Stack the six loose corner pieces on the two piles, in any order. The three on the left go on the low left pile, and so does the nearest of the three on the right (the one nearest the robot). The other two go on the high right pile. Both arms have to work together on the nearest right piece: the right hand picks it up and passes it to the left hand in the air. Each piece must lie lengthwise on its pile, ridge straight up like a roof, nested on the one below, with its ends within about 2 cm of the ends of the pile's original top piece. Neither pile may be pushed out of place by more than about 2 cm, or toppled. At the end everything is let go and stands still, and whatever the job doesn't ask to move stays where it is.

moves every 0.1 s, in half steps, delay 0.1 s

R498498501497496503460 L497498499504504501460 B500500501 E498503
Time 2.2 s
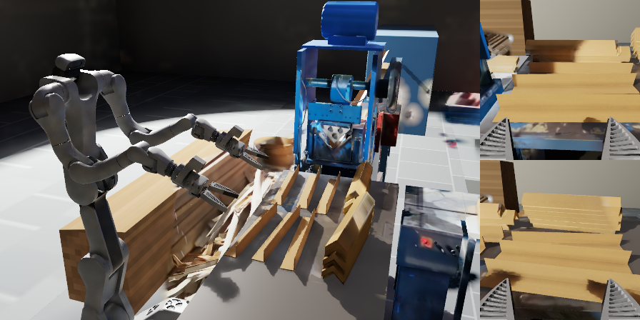C520 R493686637585541468467497406119e346671693 L531689748587543476473500404119e382671804 E500524

R496496501492492507460 L497494497511510501460
R493490504484482514460 L497488497521518501460
R488486502477476520460 L498482501530524503460
R485482492468470525464 L499476504539530502465
R482480491464466526489 L501472508544534500489
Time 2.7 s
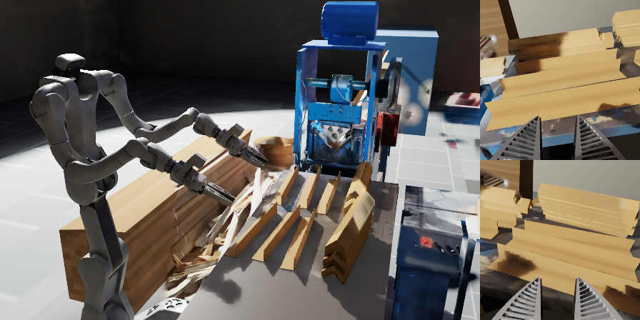C520 R491686641585548477483483403036e346670683 L529689745581550469458514411036e389665811 E500524

R480476483461466528500 L502472514547536501500
R481476481461466530500 L506474517549536501500
R482476478463468527500 L511474520546532500500
R484476471464470525500 L511474520544530500500
R486482477466470524500 L509478516542532499500
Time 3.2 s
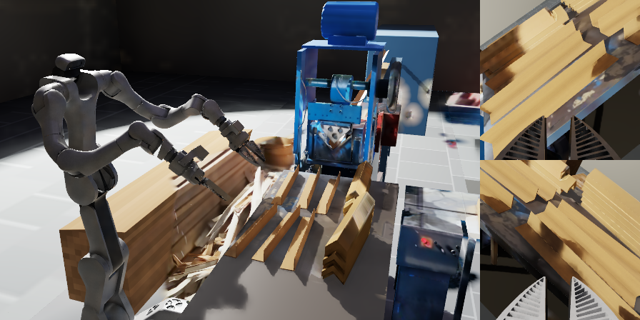C520 R486685644576563487523455414029e347657657 L525687741568565466430542442030e406642824 E500524

R491480480466470524500 L515476512539532498500
R490482482464466525500 L511482509542534499500
R491482486464464525500 L509482503544538500500
R493484485464464525500 L511478503544538500500
R495486491466464524500 L512478498542536499500
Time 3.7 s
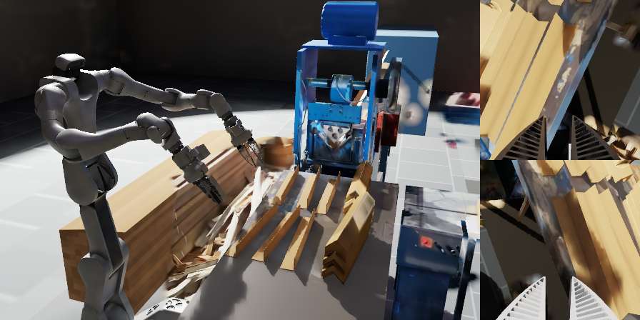C520 R481688644562578488560444442029e351640643 L523689742555580474416553487030e417619823 E500524

R497486492469468521500 L508482493537532498500
R498488494472472518500 L504486488534530499500
R500492500481480513500 L503490491523522501500
R503494501486486509500 L503490491515516499500
R502496499493492504500e509474495 L501496496508508499500
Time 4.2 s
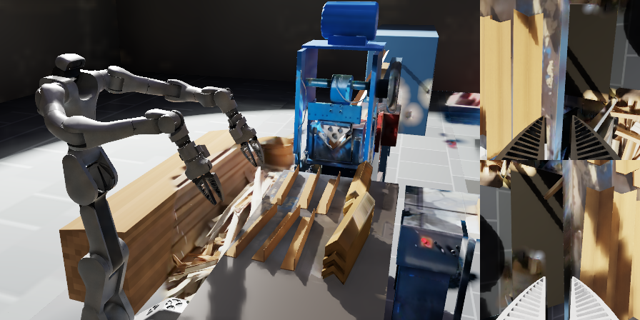C520 R479688643551585484580447471029e356630641 L523689741549586485417551523030e421607814 E500524

Re502480493 L501498497e501484496
R504490494 Le500486500
R501496497 L504492499
L501498502
hold
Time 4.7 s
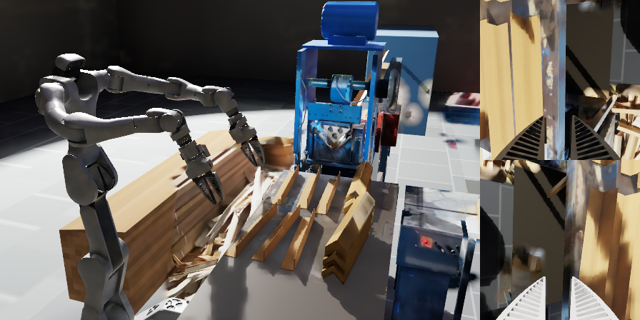C520 R479687643550585483581447475029e357627641 L524688740549586486418551527030e422604812 E500524

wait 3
B505500500
B510499500
B515499500
B519499499
B521498499
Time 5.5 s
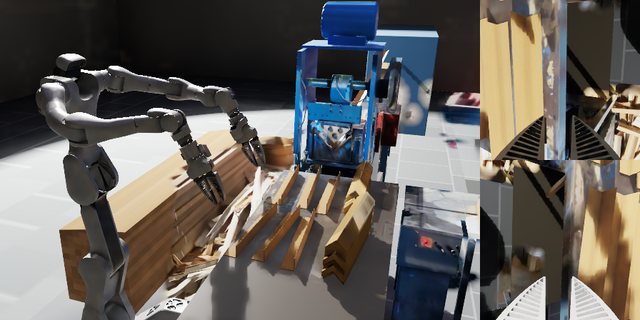C520 R480687642550585483581447475029e359627640 L525688740549586486418551526030e423604812 E500524

B522498499
B522498500
B522497500
B522497499
B522497499
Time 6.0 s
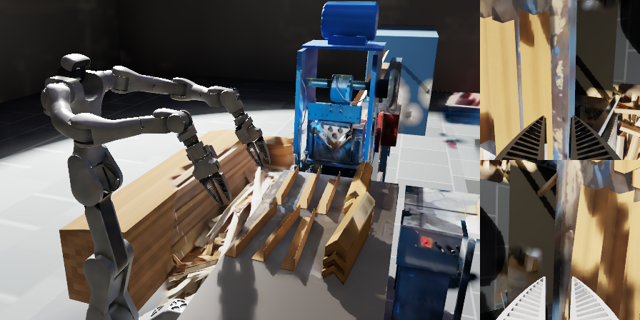C520 R486687640550585483581447475029e364627638 L531688738549586486418551526030e429604810 E500524

B522497500
B522497499
B522497499
B522496499
B522496499
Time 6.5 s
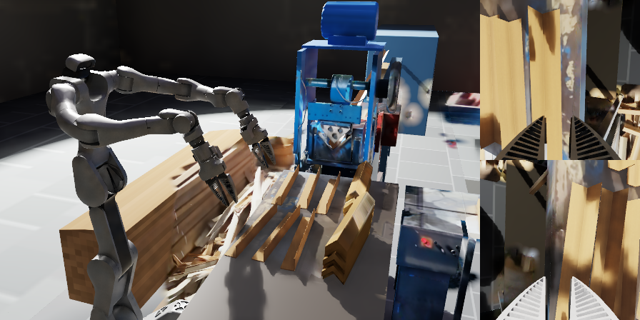C520 R492687638550585483581447475029e370627636 L536688735549586486418551527030e434604807 E500524

B522496499
B522497499
B522497499
B522497499
B522497499
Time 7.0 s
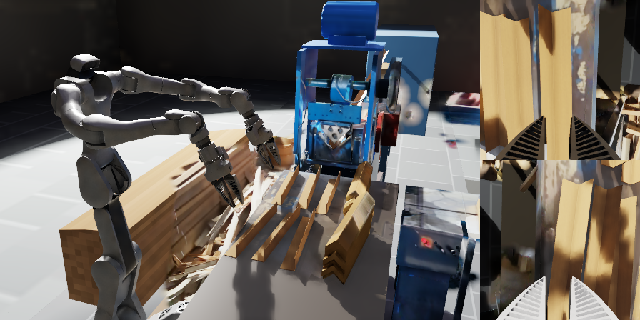C520 R497687635550585483581447474029e376627634 L542688733549586486418551527030e440604805 E500524

B522496499
B522496499
B522496499
B522497499
B522497498
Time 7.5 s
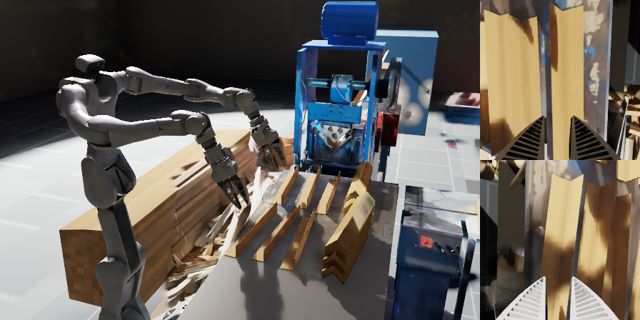C520 R503687633550585483581447474029e381627632 L548688730549586486418551527030e446604803 E500524

B522497499
B522497499
B522496499
B522496499
B522496498
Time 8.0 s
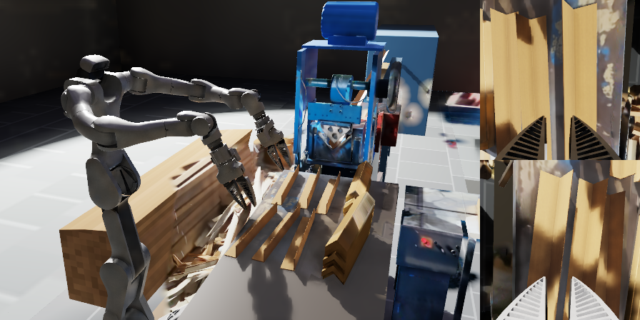C520 R508687631550585483581447474029e387627629 L553688728549586486418551527030e452604800 E500524

B522496499
B522497499
B522497499
B522497499
B522497499
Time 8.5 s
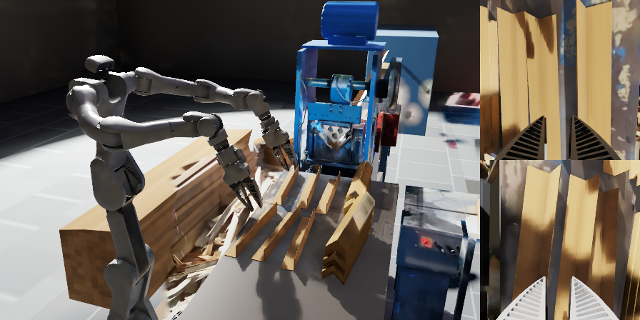C520 R514687628550585483581447474029e392627627 L559688725549586486418551527030e458604798 E500524

B522497498
B522496498
B522496499
B522496499
B522497499
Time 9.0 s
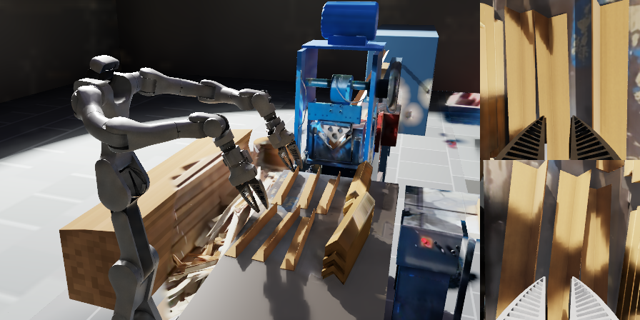C520 R519687625550585483581447474029e398627625 L565688723548586486418551527030e464604795 E500524

B522497499
B522497499
B522497499
B522496499
B522496499
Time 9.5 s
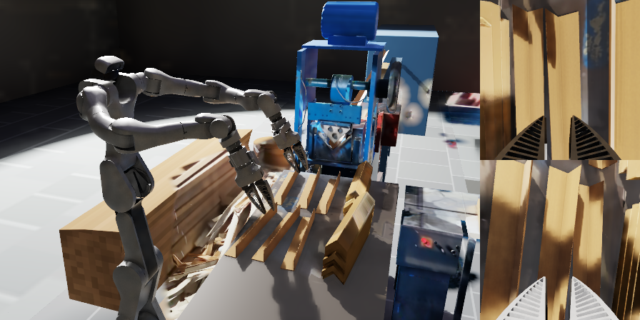C520 R525687623550585483581447474029e403627622 L570688720548586485418551527030e469604793 E500524

B523496499
B523497499
B523497498
B522497498
B522497499
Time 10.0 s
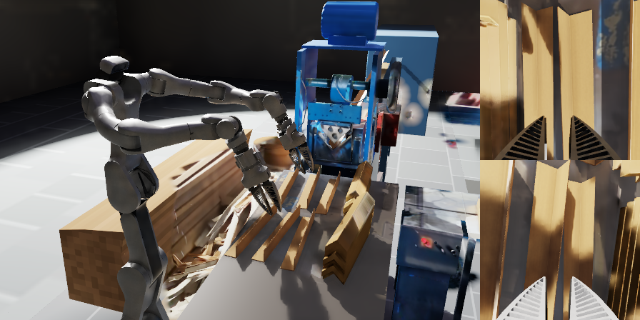C520 R531687620550585483581447474029e409627620 L576688717548586485418551527030e475604791 E500524

B522496499
B522496499
B522496499
B522497499
B522497499
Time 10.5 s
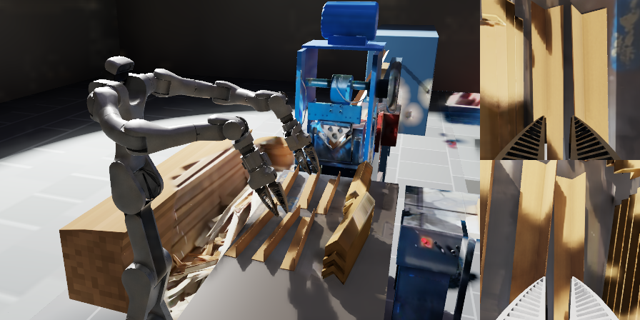C520 R536687618550585483581447474029e415627618 L582688715548586485418551528030e481604788 E500524

B522497499
B522497498
B522496498
B522496499
B522496499
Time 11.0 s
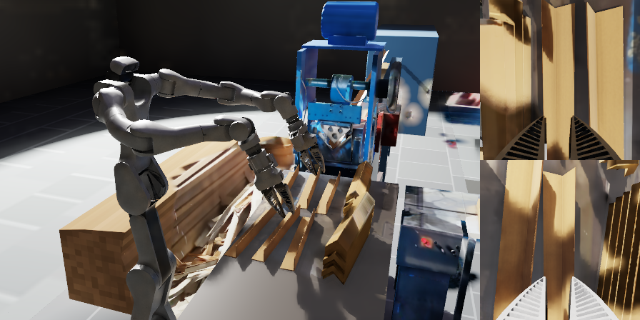C520 R542687615550585483581447473029e420627615 L588688712548586485418551528030e487604786 E500524

B517497499
B512497499
B508498499
hold
hold
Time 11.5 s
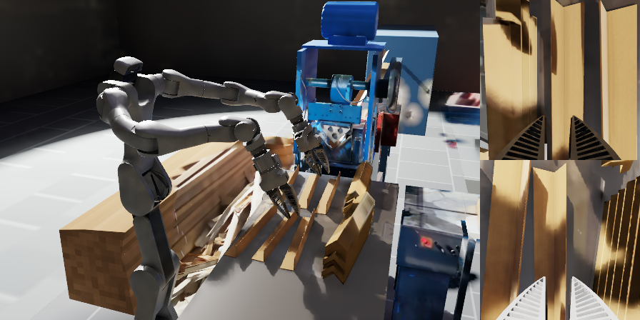C520 R545687613550585482580447473029e424627614 L592688710548586485418551528030e491605784 E500524

hold
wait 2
R511518496 L511516496
R522536490 L523534492
R534564488 L532562483498500501500
R542582486 L540580475
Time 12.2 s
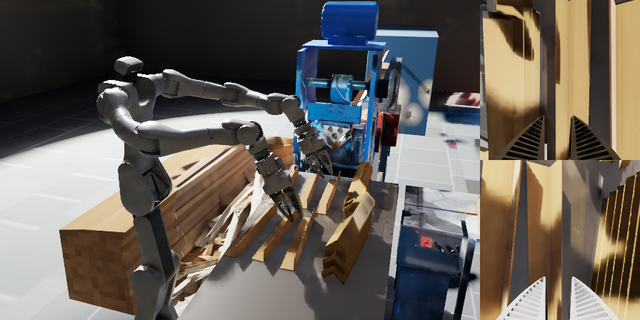C520 R549691611551584482580446473029e426628616 L596692710549586485419551527030e491605780 E500524

R537574491 L532574476
R528560496 L519558476
R513534502501502502470 L507532485500502500470
R501516504501502502470 L499512490500502500470
R499506503500500500489 L496504495500502500489
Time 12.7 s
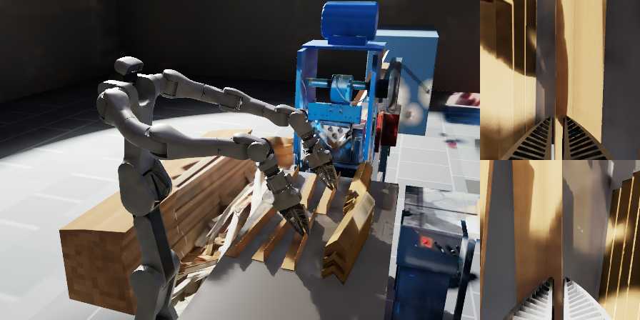C520 R557704609550585482580447473011e432632623 L603704706550586485419552527011e491608766 E500524

R496506501500500500490 L497506497501502502491
R496506501500500500490 L497506497501502502491
R496508501 L495506498501500502491
R496494499499502498490 L495492498499500496491
R496482499498502494490 L495480498497500492491
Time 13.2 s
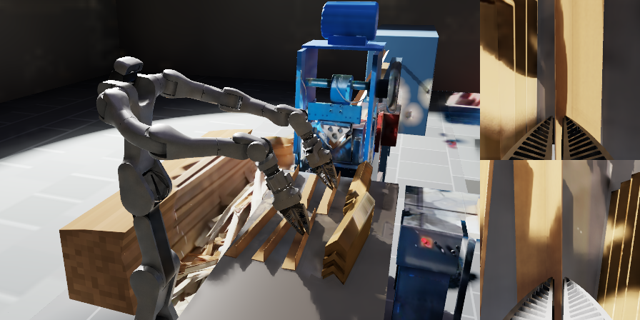C520 R557703609551584482580446473010e430632623 L603703706550585484419552527009e491608767 E500524

R499460498495500487490 L499462504495500487492
R500444494493500479492 L503448508493500481494
R506422487487504469495 L512434515489500470500
R515406482484508461500 L518430521486500460500
R527392480481512452500 L523428530483500451500
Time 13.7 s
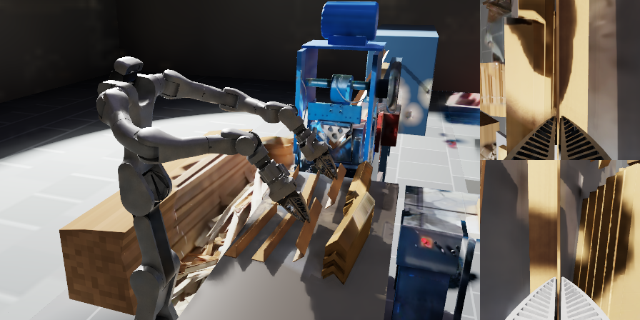C520 R558689609565572476568430477003e423634616 L604689704565573478431568523003e490613784 E500524

R536386475477514447500 L527432535481500445498
R539408478478512450497 L526450531484500448498
R541430479482510453497 L521470524487500456498
R549452483484510459497 L523478511486502460498
R554464479485510463497 L524480502487502462498
